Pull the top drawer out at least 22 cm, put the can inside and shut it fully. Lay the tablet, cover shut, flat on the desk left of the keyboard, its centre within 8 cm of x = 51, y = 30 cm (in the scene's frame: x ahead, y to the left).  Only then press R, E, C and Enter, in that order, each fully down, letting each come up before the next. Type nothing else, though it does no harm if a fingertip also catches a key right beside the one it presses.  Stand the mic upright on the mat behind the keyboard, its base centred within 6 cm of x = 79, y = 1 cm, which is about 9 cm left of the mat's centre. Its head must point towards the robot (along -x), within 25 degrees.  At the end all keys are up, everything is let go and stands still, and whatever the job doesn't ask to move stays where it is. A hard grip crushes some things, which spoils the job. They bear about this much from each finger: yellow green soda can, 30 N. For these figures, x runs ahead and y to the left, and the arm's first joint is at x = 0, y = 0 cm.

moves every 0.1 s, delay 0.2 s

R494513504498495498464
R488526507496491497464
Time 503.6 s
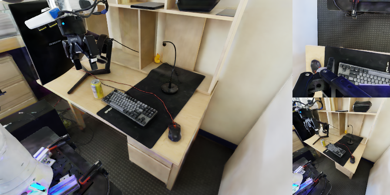C539 R450564361516596475417527550088e376489277

R482537511494487495468
R487531509495489495478
R488532509495488494488
R488534510496488494500
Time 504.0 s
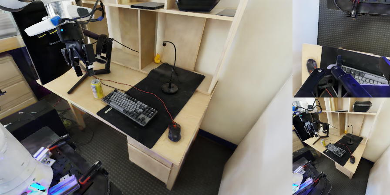C539 R446571363519594472414529542060e376489278

R486538512495486493500
R489530509496489494500
R489531510496489494500
R488533511496488494500
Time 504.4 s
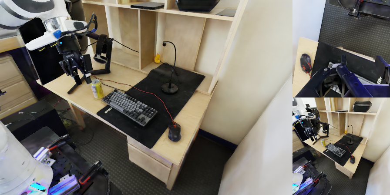C539 R442580366525592471411534531052e377488279

R485538513495487493500
R489531510496490494500
R488532511496489494500
R487534512496488494500
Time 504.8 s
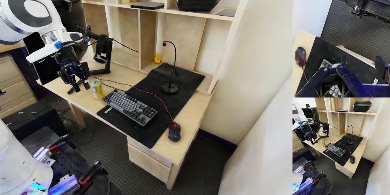C539 R437589368533589469410539518052e378487282

R485539514496486494500
R487531511497490495500
R487533511496489495500
R486534513496488494500
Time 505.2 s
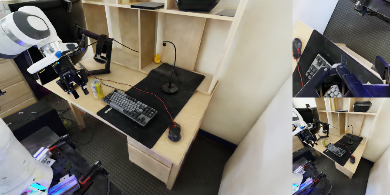C539 R432601371542586469411545503052e381485289

R483539515495486494500
R486532512497490496500
R485534512496490496500
R486536513496488496500
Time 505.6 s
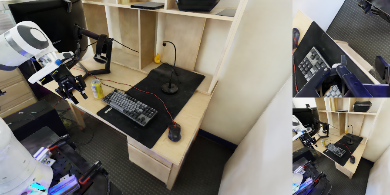C539 R427610374550582471413549490052e384484298

R483541516495486495500
R486532514496490497500
R485535515496490498500
R486537517495489498500
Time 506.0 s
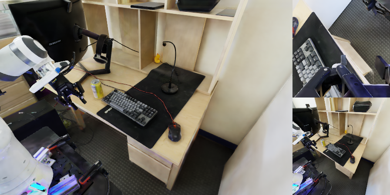C539 R423620376557577473418552476052e388483309

R485542518494488497500
R483547516493487498500
R484550515492487498500
R486548514491488497500
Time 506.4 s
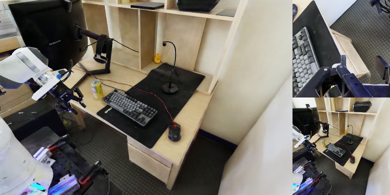C539 R420628378562575476423553465052e393485321

R489548513491488497500
R492549513490487496500
R495545511491488496500
R497547510490488496500
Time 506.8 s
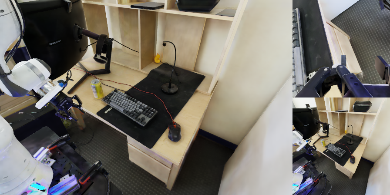C539 R416642380566572479430550449052e400492339

R499548510490487497500
R500544509491489497500
R501545509490489497500
R501546510490488496500
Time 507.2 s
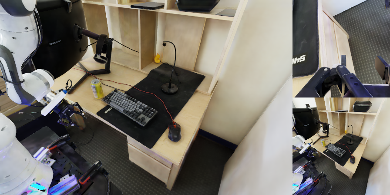C539 R413658382570569482439544433052e404504356

R502542510490488496500
R501544510490489496500
R501546511489489496500
R501542512490491496500
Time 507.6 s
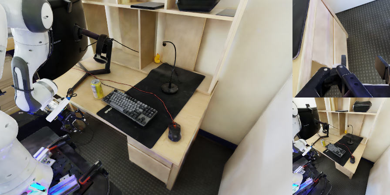C539 R412670382573567483447538424052e404516367

R500544513491494494500
R499545515491497492500
R499541515492499492500
R497538514494504491500
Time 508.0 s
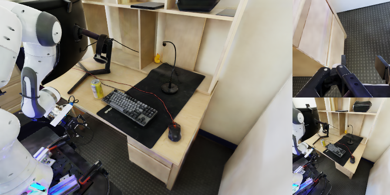C539 R411683384575563482453532418052e402530375

R495534512495509489500
R493531511495513488500
R491529511495514488500
R488532507492513488500
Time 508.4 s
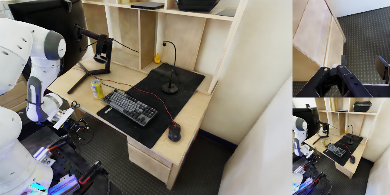C539 R410693386579558478453532417052e399543381

R486534502490512487500
R485535496486509489500
R484534491483505490500
R496527492481502492500
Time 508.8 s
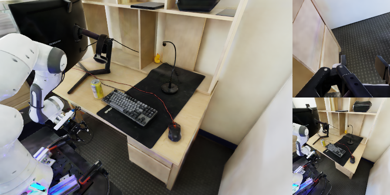C539 R406702387581547463446533423052e392561383

R507520495480500493500
R525510502480498493500
R537502507479498494500e488535491
R536498508482499495500e490526493
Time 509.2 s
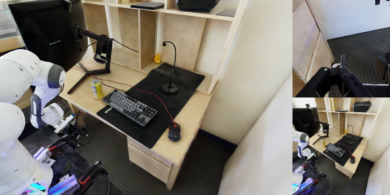C539 R405710384584533457448524418052e386577382

R538493510484498495500
R538490512485497495500
R534489511486497496500
R536488513487495496500
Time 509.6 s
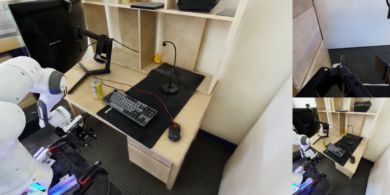C539 R418711386586522454451512414052e385585380

R539487516487493495500
R537487517489492495500
R538487522490490494500e493509497
R538486525491489493500e492508496
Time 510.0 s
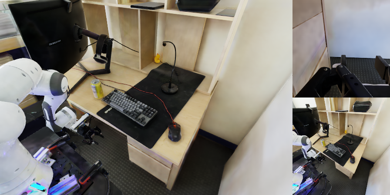C539 R429708389589514456455503411052e386587380

R534487526492488494500
R532488531494486494500
R532489534495484493500
R529490533497484494500
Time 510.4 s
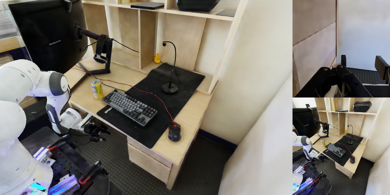C539 R440704394593505464464499407052e385589379

R528491536498483494500
R528490539499481494500
R524491536499483495500
R525490536499482495500
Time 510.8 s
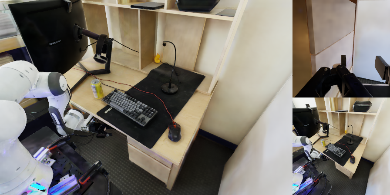C539 R449701403598498478478499402052e384590379

R525489535499481495500
R523490531500483495500
R522490525500485497500
R521492520501486498500
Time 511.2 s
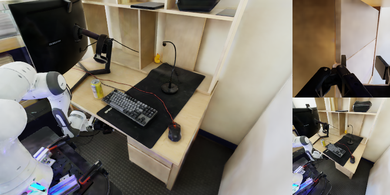C539 R456699413599492493493500400052e384591378

R516493515501489500500
R514495508501492500500
R512495503501495501500
R510496500501497501500e507490504
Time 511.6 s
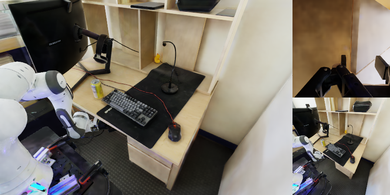C539 R462697419599489506505499400052e384591378

R509496498e508489504
R509496496
R509496495
R509496495
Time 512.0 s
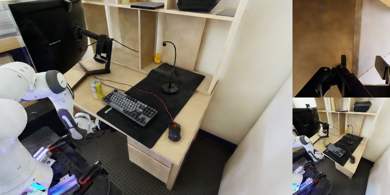C539 R465696420599488509509498400052e384591379

R508496495
R508496495
R508496495
R508496496
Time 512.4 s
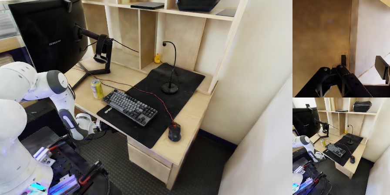C539 R467697418599488509509498400052e386591379

R508496496e511487505
R508496496e511487505
R507496496502501503500
R507495495502501502500
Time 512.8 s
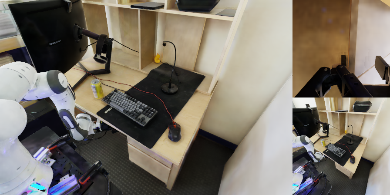C539 R468697418599487510510498401053e386591379

R507495495502501502500
R507495495
R507495495
R507495495
